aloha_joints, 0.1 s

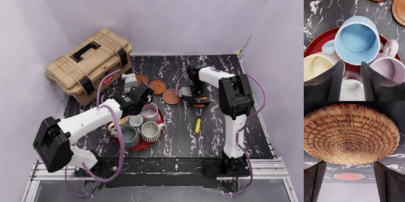R joints 16 125 89 -57 11 -74, 385 -267 16, 0 -21 -98, 100 1 0, 78. L joints -46 83 61 -38 -42 -49, 290 134 150, 73 20 -65, 26 -97 0, 28. Camera -126 22 852, 51 2 -86, 0 -100 -3
[-0.808, 1.453, 1.060, -0.657, -0.730, -0.858, 0.30, 0.281, 2.183, 1.547, -0.996, 0.201, -1.296, 0.85]

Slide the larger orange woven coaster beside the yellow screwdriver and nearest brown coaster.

[-0.808, 1.453, 1.060, -0.657, -0.730, -0.858, 0.30, 0.339, 2.119, 1.455, -0.913, 0.136, -1.524, 0.86]
